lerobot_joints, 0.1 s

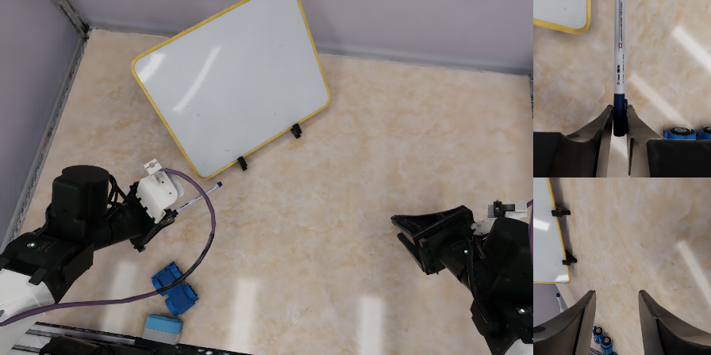R joints 0 70 32 -6 -18 59, 312 -223 105, 68 32 -66, -48 -48 -73, 45. L joints -7 67 38 -22 26 32, 275 216 101, 50 -51 -70, -73 -68 -3, 12. Camera 152 6 757, 32 5 -95, 13 -99 -1
{"right_j1.pos": 0.4, "right_j2.pos": 70.2, "right_j3.pos": 32.3, "right_j4.pos": -5.7, "right_j5.pos": -17.6, "right_j6.pos": 59.4, "right_grip.pos": 47, "left_j1.pos": -6.9, "left_j2.pos": 67.4, "left_j3.pos": 37.8, "left_j4.pos": -22.3, "left_j5.pos": 26.1, "left_j6.pos": 32.1, "left_grip.pos": 13}

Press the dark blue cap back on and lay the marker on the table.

{"right_j1.pos": -7.6, "right_j2.pos": 68.5, "right_j3.pos": 35.8, "right_j4.pos": -16.0, "right_j5.pos": -18.6, "right_j6.pos": 50.5, "right_grip.pos": 47, "left_j1.pos": 5.9, "left_j2.pos": 69.1, "left_j3.pos": 36.7, "left_j4.pos": -30.2, "left_j5.pos": 37.3, "left_j6.pos": 48.9, "left_grip.pos": 0}
